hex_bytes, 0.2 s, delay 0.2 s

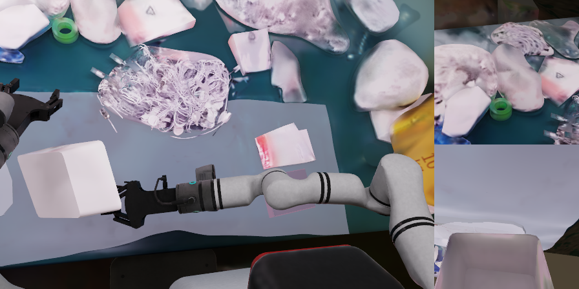R -9 677 55, -93 36 -11, 17 13 -98, 12. L -153 633 254, 14 60 79, 98 0 -18, 64. Camera 858, 28 92 27, 96 -29 0

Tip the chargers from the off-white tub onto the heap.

8A57C291783F8037ECFFF800800800800800800000
